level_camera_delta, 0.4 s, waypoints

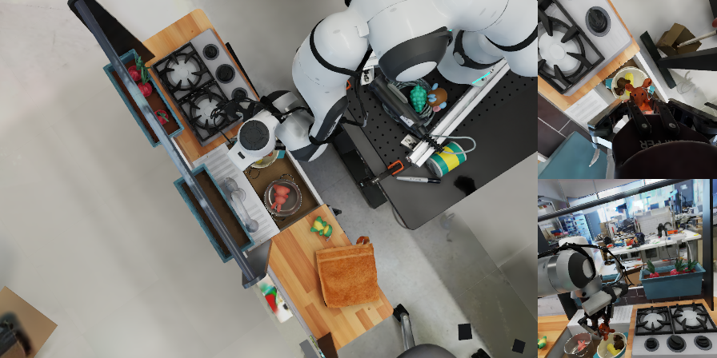R -6 1413 130, 6 100 3, 100 -5 -7, 35. Camera 1473, 1 100 2, 100 -1 0

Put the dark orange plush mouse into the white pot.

R498556495499504503465
